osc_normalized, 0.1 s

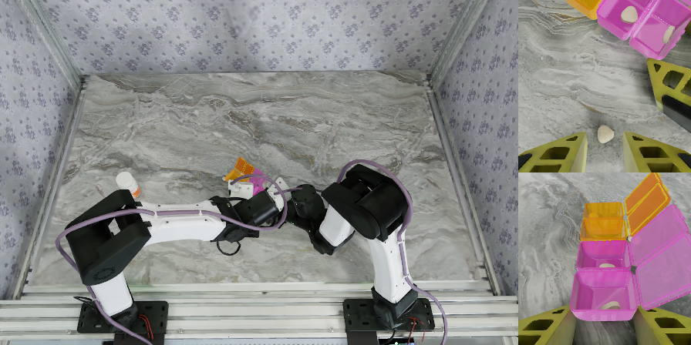R 301 -20 12, 57 71 -42, 78 -63 -1, 38. L 234 38 30, 49 -2 -87, -6 -100 -1, 21. Camera -164 -15 963, 50 0 -87, -1 -100 -1

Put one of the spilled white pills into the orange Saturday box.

[0.000, 0.000, 0.000, 0.000, 0.000, 0.000, 1.00, -0.005, 0.000, -0.028, 0.001, 0.014, 0.001, 0.42]
